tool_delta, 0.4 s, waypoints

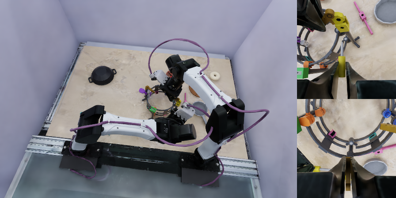R 131 711 387, -26 96 5, 49 8 87, 8. L 136 717 292, 30 48 82, 84 28 -47, 13. Camera 864, 2 88 47, 100 -2 0

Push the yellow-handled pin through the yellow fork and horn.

R500501504507499502492 L500499500500500500487
